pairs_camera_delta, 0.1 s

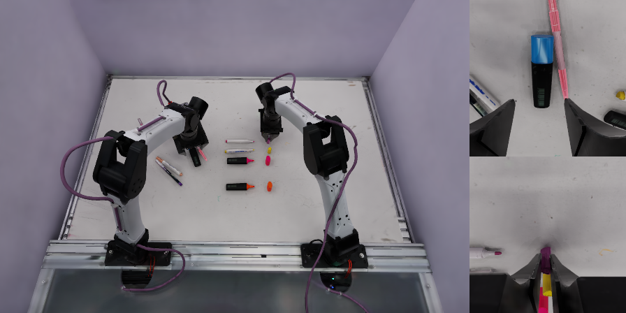R 129 -73 1093, 1 28 96, 100 0 -1, 11. L -153 -28 1028, -14 18 97, 92 -34 20, 55. Camera 954, 0 -48 -88

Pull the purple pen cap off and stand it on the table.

R: position x=+1 y=+1 z=+0 rotation rx=-0.4 ry=+0.2 rz=-0.1 grip=-11 | L: position x=+1 y=+1 z=+2 rotation rx=-0.2 ry=+0.2 rz=+0.2 grip=+1
